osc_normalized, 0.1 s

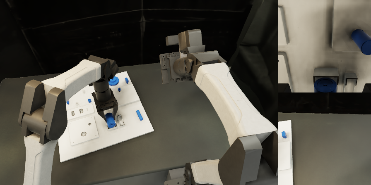R 331 -252 204, 71 0 -71, 0 -100 0, 74. L 299 12 52, -9 -1 -100, 16 -99 0, 29. Camera -123 -30 716, 63 -12 -77, -18 -98 0

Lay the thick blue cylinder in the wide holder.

[0.000, 0.000, 0.000, 0.000, 0.000, 0.000, -1.00, 0.000, 0.000, 0.000, 0.000, 0.000, 0.000, 1.00]
